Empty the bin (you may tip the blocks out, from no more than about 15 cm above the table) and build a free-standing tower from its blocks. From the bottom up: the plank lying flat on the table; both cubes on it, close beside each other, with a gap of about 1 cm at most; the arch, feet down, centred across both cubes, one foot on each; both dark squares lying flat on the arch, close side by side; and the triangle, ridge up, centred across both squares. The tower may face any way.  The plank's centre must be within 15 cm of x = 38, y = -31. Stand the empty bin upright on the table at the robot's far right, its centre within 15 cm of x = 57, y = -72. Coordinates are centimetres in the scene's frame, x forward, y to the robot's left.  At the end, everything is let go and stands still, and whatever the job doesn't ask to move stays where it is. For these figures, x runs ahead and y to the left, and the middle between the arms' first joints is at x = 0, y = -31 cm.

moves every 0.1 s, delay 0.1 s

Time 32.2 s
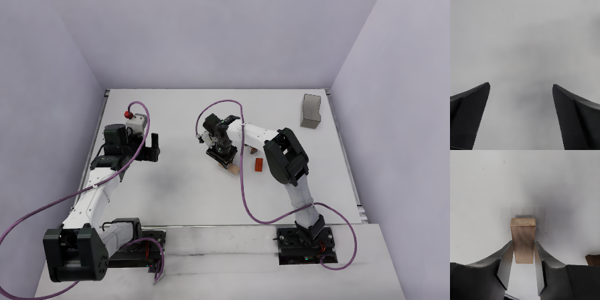C559 R509730370489599503554503584030 L434698372518561577598495480091

R502501509505501500490
R503500509505501500490
R502500508504500499490
R502499508504501499490
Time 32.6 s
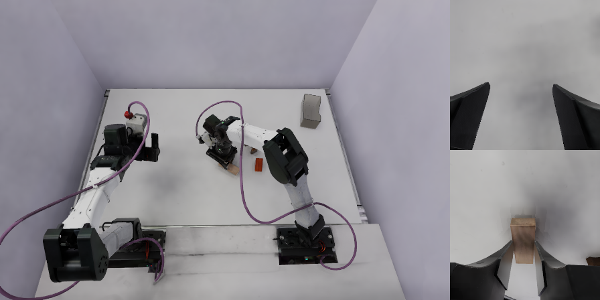C559 R509731370489599503554503584030 L434698372518561577598495480091

R502498507504500500490
R501498506503500500490
R501498504
R500497503
